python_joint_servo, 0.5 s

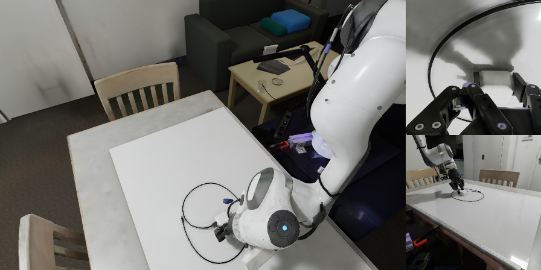R joints 28 35 -13 -119 -31 143 126, 551 72 24, 3 -44 -90, 100 9 -1, 46. Camera 759 296 788, -32 -60 -74, -88 47 0
arm.servo_j([0.489, 0.607, -0.232, -2.071, -0.533, 2.489, 2.203])
arm.gripper.move(0.046)

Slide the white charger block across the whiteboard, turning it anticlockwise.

arm.servo_j([0.493, 0.619, -0.233, -2.050, -0.562, 2.483, 2.205])
arm.gripper.move(0.006)
